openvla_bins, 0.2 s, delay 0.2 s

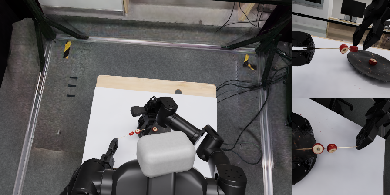R -32 194 1433, -36 64 68, -31 -77 56, 45. L -175 245 1426, 27 -75 61, 13 65 75, 1. Camera 1509, 1 -30 -95

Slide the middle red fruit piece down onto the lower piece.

122 130 129 124 126 126 110 128 128 128 128 128 128 0
